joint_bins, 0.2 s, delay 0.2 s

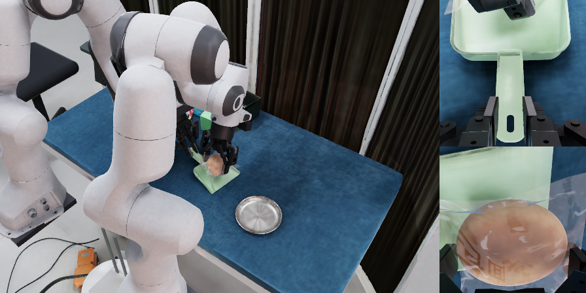R joints 14 16 3 -134 4 130 -21, 401 -110 62, -35 -3 -94, -16 -98 9, 79. L joints 4 23 -23 -138 -65 149 96, 427 12 37, -8 -59 -80, -99 14 -1, 18. Camera -305 -687 1016, 57 45 -69, 62 -79 0

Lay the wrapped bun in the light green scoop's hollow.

128 128 128 128 128 128 128 237 128 128 128 128 128 128 128 1
